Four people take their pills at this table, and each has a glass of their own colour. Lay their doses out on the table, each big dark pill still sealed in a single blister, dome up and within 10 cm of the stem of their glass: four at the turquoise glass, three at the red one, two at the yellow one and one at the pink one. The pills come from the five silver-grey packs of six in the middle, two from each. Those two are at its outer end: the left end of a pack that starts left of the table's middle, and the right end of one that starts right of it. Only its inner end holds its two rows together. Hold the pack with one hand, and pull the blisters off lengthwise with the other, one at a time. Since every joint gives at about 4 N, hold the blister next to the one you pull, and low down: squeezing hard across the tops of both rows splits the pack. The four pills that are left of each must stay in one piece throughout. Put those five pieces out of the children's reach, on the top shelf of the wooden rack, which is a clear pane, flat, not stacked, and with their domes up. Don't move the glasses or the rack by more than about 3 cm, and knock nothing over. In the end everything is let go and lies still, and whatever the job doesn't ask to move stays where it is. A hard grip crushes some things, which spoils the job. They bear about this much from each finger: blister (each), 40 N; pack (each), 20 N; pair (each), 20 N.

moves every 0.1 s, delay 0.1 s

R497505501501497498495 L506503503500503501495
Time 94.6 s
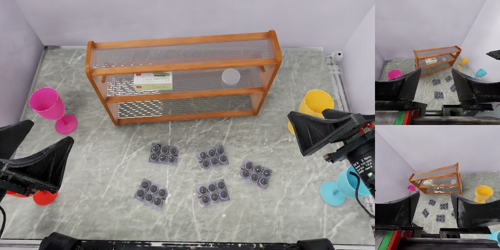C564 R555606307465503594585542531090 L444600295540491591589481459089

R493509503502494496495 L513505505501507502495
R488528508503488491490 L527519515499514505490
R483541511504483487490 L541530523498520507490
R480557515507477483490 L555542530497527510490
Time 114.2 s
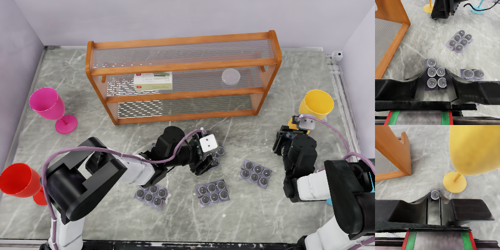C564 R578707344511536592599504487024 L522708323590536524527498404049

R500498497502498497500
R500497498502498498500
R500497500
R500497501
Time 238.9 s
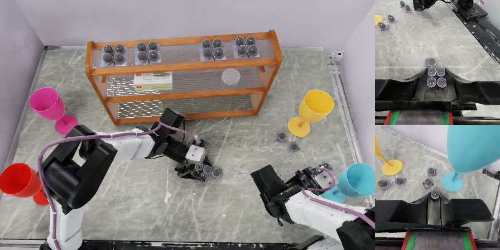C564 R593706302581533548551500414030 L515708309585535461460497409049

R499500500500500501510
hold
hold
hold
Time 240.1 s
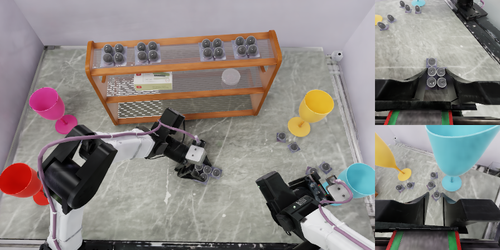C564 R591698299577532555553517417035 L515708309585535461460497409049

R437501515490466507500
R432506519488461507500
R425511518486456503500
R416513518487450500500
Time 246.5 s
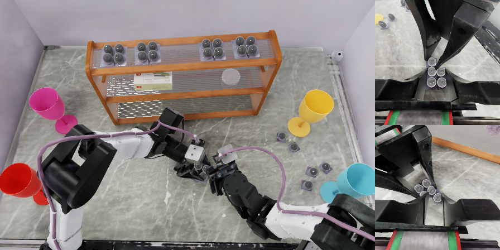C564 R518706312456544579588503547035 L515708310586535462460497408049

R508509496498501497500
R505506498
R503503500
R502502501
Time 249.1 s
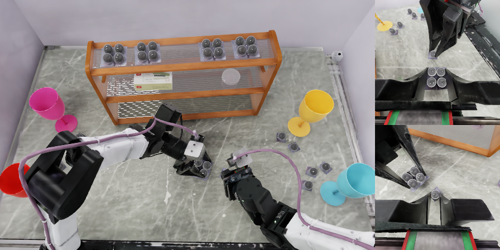C564 R530700308467545583593502536023 L514693311589536472470500405049

R576497494497553497500 L489444533497448510500
R583500494497557496500 L489457535493444511500
R587496493499558497500 L490467534491444511500
R590493490501557497500 L488471535491443511500
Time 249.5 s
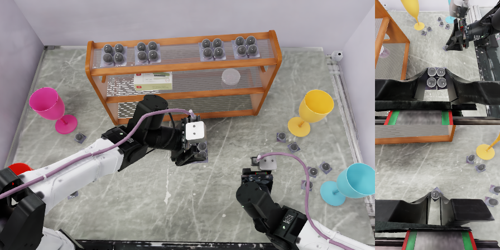C564 R549701306508550586600501491023 L512674317590542512514499401049

R591490483502557498500 L483460541493442510500
R589489477503556498500 L479444546496441507500
R580489470505553497500 L472430548500440503500
R575490466505551495500 L465426547503440501500
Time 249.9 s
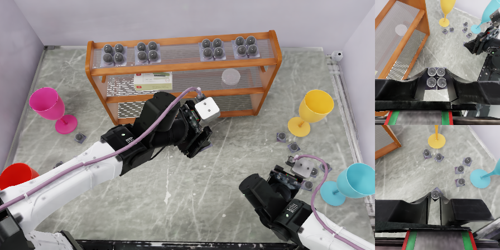C564 R573700301550552569580502440023 L511661327571551548558497418049

R566498467506546495500 L459430543505440500500
R559504471507543496500 L455436540506440500500
R545509480506530495500 L455447537507442500500
R532513487504519494500 L456458535507443502500
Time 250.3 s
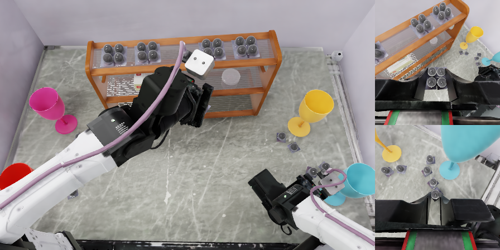C564 R589704293576551540545502411023 L504634337542543580589497455049

R521510491502508493500 L460470529507449503500
R514505495502504494500 L464473524508455504500
R510498499503502494500 L471481516507466504500
R509495500503501494500 L478485512506475503500
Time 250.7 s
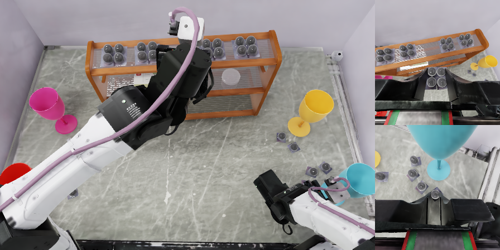C564 R593709290579551534539501408023 L499624345509537592600498491049

R508494499502500494500 L483493507505483503500
R508494498501500494500 L487497504504488503500
R507494497501500495500 L491500503503491503500
R507494497500500495500 L493500503502492503500
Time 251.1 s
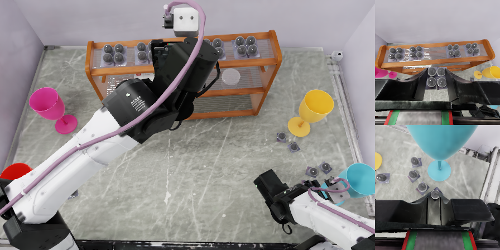C564 R593709291579550535539502408023 L496622346501535594600498499049

R507494497500501495500 L494501502502493503500
R506495498500500496500 L494500502502493503500
R505496498500500497500 L495500503502494502500
R503497498 L496499503502495502500
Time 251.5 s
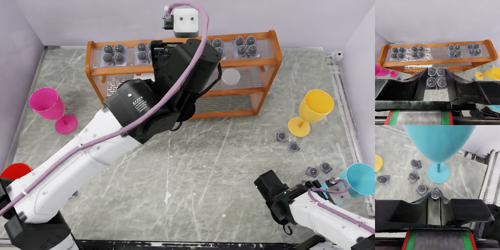C564 R594708290581547535539502408023 L496623346498535594600500502049

R501498498 L496498502502497501500
L497497501
L498497500
L500498500
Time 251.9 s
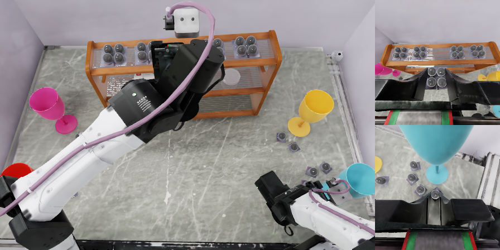C564 R595707290582546535539500408023 L495623347494534594600501506049

hold
hold
hold
hold
hold
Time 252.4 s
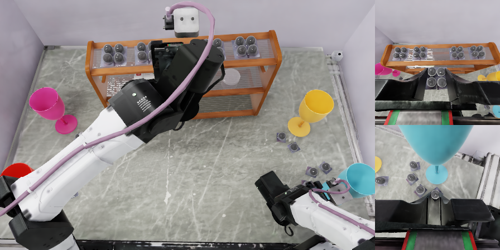C564 R595707290582546535539500408023 L495622347494533594600501506049

hold
hold
hold
L499498498
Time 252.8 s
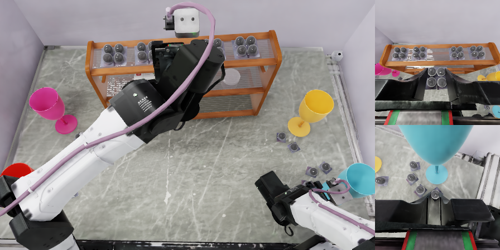C564 R595707290582546535539500408023 L495623347494533594600501506049

L499498498
L499498499
L499497499
L500497499
L500498499
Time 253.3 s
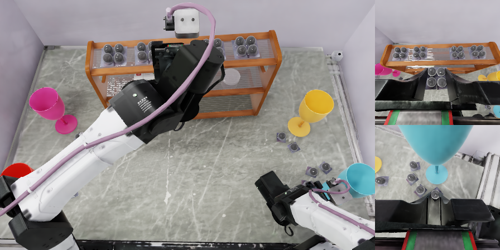C564 R595707290582546535539500408023 L495623347494533594600501506049

L501497507
L503496516500502499500
L501500537
L501506557501500500500
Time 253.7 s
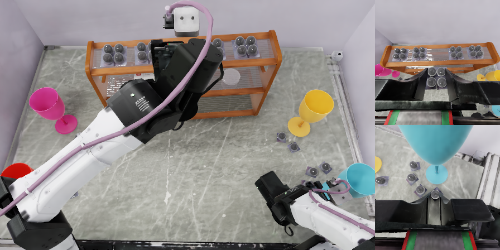C564 R595707290582546535539500408023 L495619350497531595600498503049

L499521572
L501533576498501503500
L504540558497502502500
L506538540499503500500
